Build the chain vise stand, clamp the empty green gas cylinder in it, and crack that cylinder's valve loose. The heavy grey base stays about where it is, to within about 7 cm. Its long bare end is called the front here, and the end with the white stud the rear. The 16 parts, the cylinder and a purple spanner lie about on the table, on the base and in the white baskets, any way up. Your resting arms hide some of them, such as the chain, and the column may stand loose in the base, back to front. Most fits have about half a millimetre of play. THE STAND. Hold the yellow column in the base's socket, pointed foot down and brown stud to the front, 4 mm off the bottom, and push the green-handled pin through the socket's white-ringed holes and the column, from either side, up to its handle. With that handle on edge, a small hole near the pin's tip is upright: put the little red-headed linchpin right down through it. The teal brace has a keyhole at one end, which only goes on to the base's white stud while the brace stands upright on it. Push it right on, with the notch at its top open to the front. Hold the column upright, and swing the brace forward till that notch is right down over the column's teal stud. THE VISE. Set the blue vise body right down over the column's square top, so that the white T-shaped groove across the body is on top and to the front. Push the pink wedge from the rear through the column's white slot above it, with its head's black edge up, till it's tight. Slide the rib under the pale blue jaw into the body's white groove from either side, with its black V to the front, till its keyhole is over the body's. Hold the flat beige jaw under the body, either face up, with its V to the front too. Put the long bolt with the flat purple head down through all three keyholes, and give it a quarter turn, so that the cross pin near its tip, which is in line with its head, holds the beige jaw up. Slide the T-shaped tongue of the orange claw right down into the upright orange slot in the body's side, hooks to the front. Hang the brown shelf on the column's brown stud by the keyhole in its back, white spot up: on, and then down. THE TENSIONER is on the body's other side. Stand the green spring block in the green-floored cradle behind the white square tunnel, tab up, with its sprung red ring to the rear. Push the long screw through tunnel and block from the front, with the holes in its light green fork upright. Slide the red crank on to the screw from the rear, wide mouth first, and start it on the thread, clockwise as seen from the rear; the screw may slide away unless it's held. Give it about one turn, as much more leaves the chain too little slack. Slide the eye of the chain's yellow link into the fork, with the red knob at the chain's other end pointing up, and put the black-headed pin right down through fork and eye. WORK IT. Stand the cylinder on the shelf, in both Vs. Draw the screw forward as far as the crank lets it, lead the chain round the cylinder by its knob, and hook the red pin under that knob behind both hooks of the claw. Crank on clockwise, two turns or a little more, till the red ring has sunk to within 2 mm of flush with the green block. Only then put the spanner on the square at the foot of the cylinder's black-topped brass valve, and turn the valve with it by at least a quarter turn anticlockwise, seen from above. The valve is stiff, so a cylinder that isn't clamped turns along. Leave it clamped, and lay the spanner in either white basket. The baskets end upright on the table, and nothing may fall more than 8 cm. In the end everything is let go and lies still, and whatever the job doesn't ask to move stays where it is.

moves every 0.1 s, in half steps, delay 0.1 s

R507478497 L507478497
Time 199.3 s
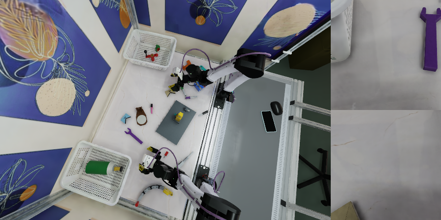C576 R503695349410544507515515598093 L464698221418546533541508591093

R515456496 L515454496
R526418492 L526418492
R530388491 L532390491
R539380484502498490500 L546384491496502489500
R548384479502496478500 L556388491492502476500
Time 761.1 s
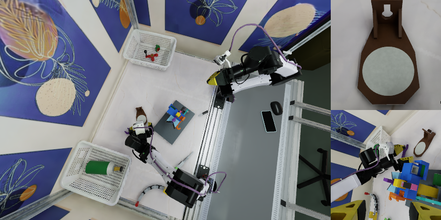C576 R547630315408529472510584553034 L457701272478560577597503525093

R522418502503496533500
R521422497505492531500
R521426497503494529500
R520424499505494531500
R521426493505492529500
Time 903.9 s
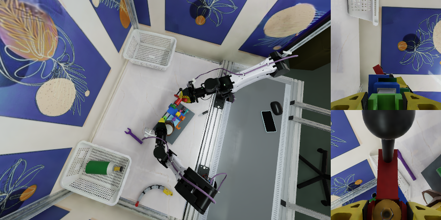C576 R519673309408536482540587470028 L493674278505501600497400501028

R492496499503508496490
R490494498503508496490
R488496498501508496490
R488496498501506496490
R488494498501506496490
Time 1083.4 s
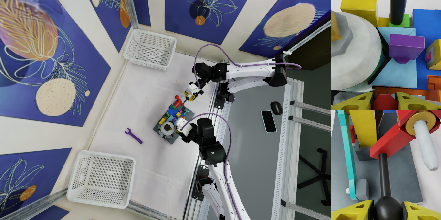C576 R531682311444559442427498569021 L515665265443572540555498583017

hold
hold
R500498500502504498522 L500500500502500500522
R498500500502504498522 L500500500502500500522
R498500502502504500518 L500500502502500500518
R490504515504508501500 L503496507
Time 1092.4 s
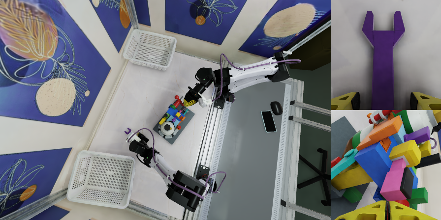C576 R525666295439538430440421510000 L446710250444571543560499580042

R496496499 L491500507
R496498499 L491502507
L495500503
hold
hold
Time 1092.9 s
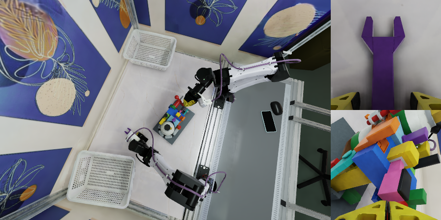C576 R525665294439537430440421511000 L445710251444570544561500579042

hold
L500500500498498500460
L500502500498498500460
L500500500498500500480
L500500498500500498484
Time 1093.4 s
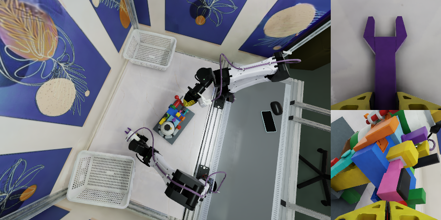C576 R525665294439537430440421511000 L444711251443570543561501579017

L500500498500500498484
L500500498500500498484
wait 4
R500500500500498498500
R498500498
hold
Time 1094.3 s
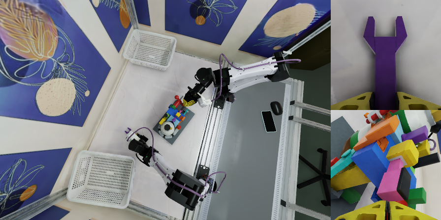C576 R524666294439537430440421511000 L444710251444571543561501579018

R501500496
R501500496
R501500496
R499500496500496498500
R499498496
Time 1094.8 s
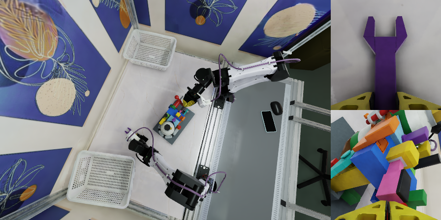C576 R524666294439538430439421510000 L444710251444571543561501579018

R499494494500496502500
R499490492501496504500
R498486488501494506500
R496480485499492508500
R496482485499492508500
R498482486499492508500
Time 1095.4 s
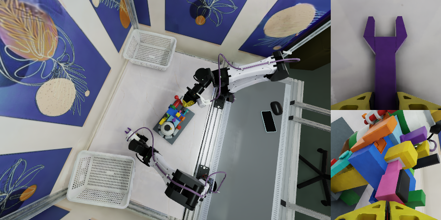C576 R523665294439538430439421510000 L444710251444571543561501579018

R500500500500500500500
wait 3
L502480502
L503458505
L508422511502504502490
L513388518503506507490
L518350527508512515490
L507362532509512520490
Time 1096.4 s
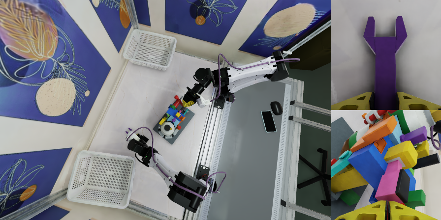C576 R523665294439538430439421510000 L447706251447574541561500579018

L507350534510516524490
L516346529508520524490
L528332527508524524490
L520354524510520524490
L522346516508524528490
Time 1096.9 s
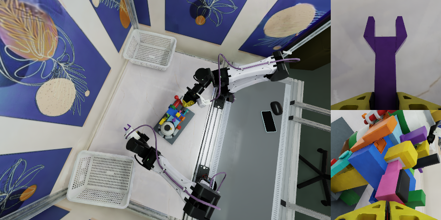C576 R523665294439538430439421510000 L450685255446570547567503574018

L528346503501528529490
L532350479491536529490
L531342458487542532490
L529378434482546525490
L528420415477546517490
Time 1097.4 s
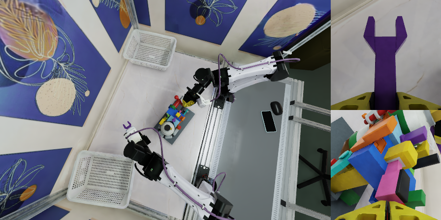C576 R523665294439538430439421510000 L454663252447566553578514561018

L529458436480538509490
L544482444484540499490
L557486449489542494490
L550478455495538495490
L558476455500536490490
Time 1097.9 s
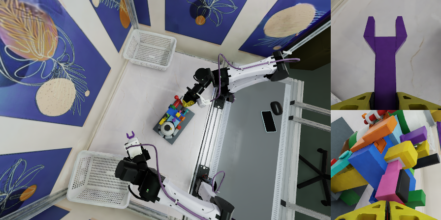C576 R523665294439538430439421510000 L458661237461575553589517542018

L573478461507540485490
L567478474508536487490
L580478481513536484490
L591472489517538483490
L578470494518532487490
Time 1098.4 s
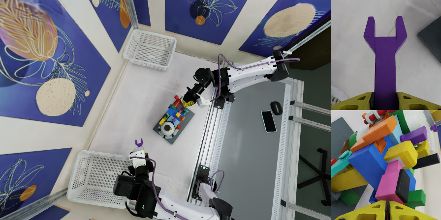C576 R523665294439538430439421510000 L469662229480580557596505526018

L585462500522536487490
L592456507526540490490
L577456511523534494490
L579454515525536498490
L574452520524538502490
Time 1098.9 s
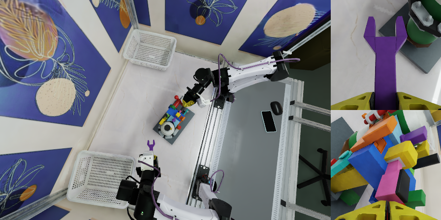C576 R523665294439538430439421510000 L481662228501577564599493507018

L564454519524534504490
L559456522523534508490
L555460525521532509490
L548462526519528509490
L542468529517522507490
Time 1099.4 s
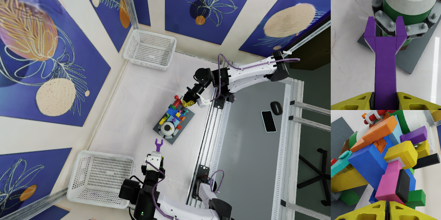C576 R523665294439538430439421510000 L489659229512572568599494489018

L534470530515514507490
L528472529515510505490
L526474529513508504490
L522476528513506504490
L520478528513504504490
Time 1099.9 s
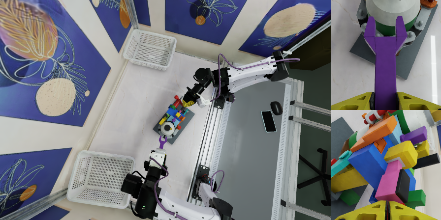C576 R523665294439538430439421510000 L492659233517571568598495481018

L517478523513502504490
L516478517513500504490
L514478512512500502490
L514480512512500502490
L514480512512500502490
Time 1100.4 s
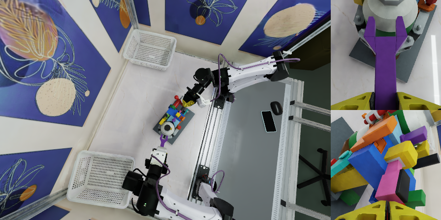C576 R523665294439538430439421510000 L493659235517571568598497479018

L514480512512500502490
L513482510510500502490
L507486507508500501490
L503494505
hold
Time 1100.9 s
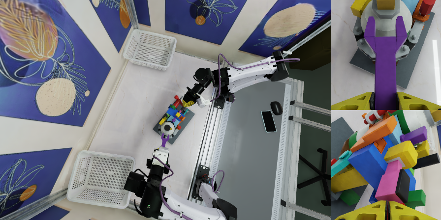C576 R523665294439538430439421510000 L494656236516568572598499479018

hold
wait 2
L501502504
L503502509498502500490
L502502512
L502500514
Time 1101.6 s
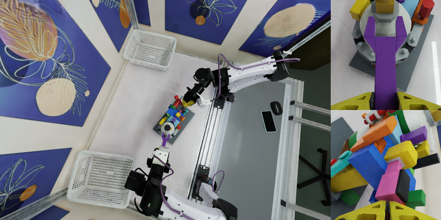C576 R523665294439538430439421510000 L495656237517567572598498478018

L498500512
L498500512
L496500510
L496500510
L497500508
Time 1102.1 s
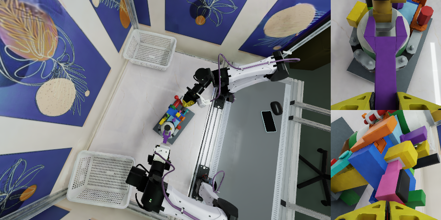C576 R523665294439538430439421510000 L496656240518567572597498478018

L497500508
L499502508
L498502510
L501502508
L501500508
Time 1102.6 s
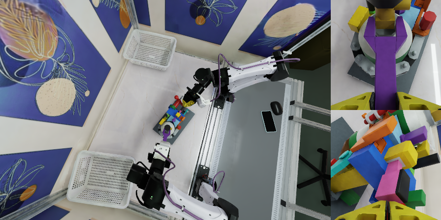C576 R523665294439538430439421510000 L496656243518567572598498478018

L501502508
L501502508
L500502510
L501502508
L501502506
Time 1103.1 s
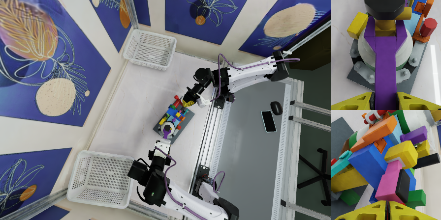C576 R523665294439538430439421510000 L496656245518566573597498478018

L501502506
L499502504
L499502504
hold
hold
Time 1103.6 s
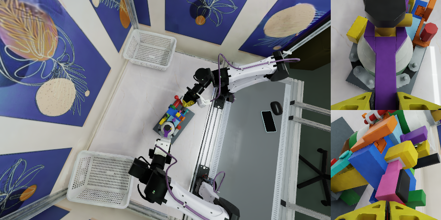C576 R523665294439538430439421510000 L497655247518566573598497478018

hold
hold
hold
hold
hold
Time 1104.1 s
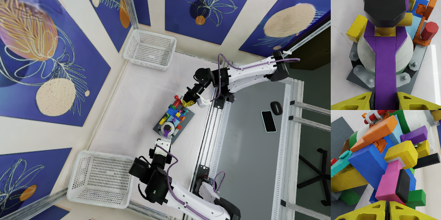C576 R523665294439538430439421510000 L497656247517568572598498479018

hold
hold
hold
L504500501502492498490
L508498501503484496490
L512496500503476496490
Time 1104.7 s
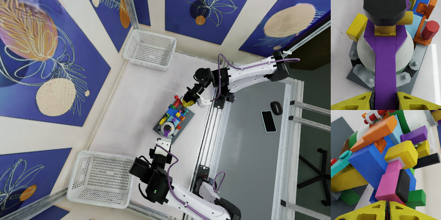C576 R523665294439538430439421510000 L497656247516568572598498480018

L512494502502474498490
L510494504503470496490
L509494506501468494490
L511494506501464492490
L513494506503462492490
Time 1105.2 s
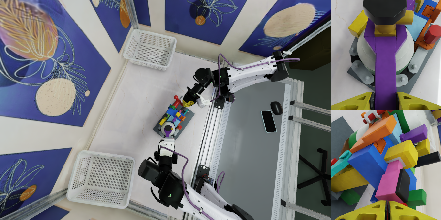C576 R523665294439538430439421510000 L500656246504568573600499496018

L513494506503460492490
L513494508503458492490
L513494510503458492490
L513494510505456493490
L512494512505456493490
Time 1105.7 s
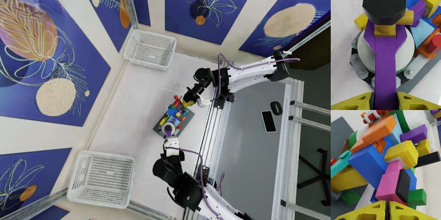C576 R523665294439538430439421510000 L504656246486569571598499520018

L512494512505456493490
L510494514505456493490
L510494514507456493490
L508494515507456493490
L508494515507456495490
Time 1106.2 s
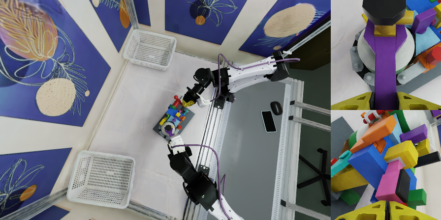C576 R523665294439538430439421510000 L508656247468570564589499546018

L505494517507456495490
L505496517507454495490
L503496519509454497490
L503494519509454497490
L501494520507454497490
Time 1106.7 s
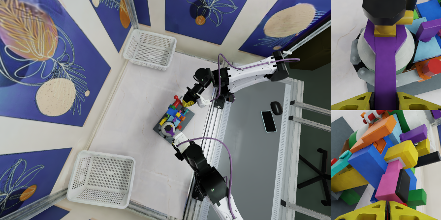C576 R523665294439538430439421510000 L512656249454570554576499565018

L501492520507454497490
L499492520505454495490
L498492522505452497490
L498492522505452497490
L496492522506452499490
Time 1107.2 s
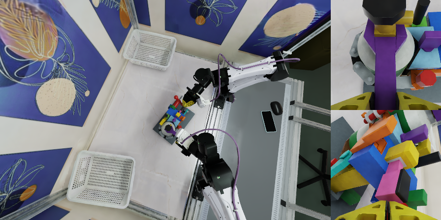C576 R523666294440538430439422510000 L514656252443571542557499582018

L496492522506452499490
L494492523506452499490
L494492523506452499490
L494492523506452501490
L492494523506454501490
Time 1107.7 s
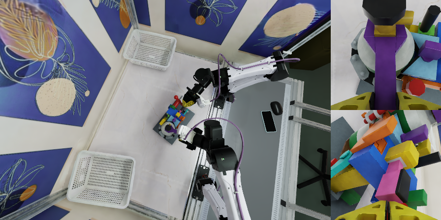C576 R523666294440538430439422510000 L516655256435572525535499594018

L492494523506454501490
L491494521506456503490
L491494521506458503490
L489496518503460505490
L487496518503462505490
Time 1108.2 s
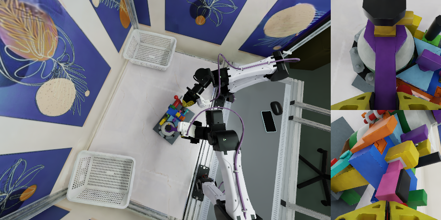C576 R523666294440538430439422510000 L517655259433573510512498599018

L487496516503466507490
L486496514503470507490
L486496510503478509490
L487496508501484508490
L485496506501488508490
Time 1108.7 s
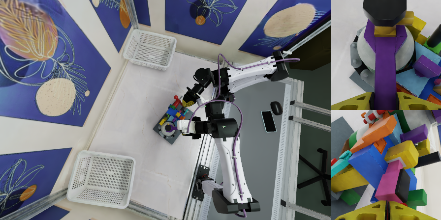C576 R523666294440538430439421510000 L517655262433574500497498600018

L485496508501490508490
L485496506501492508490
L485496506501492508490
L485496506501494508490
L485496506501496508490
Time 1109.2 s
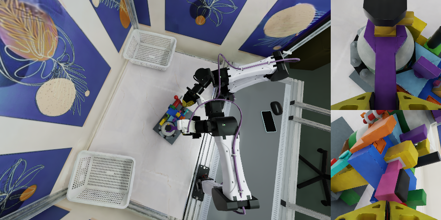C576 R523666294439538430439421510000 L517655262433574498495498600018

L487496504501496508490
L488496502501498506490
L489496502501498506490
L492494501
L494494501
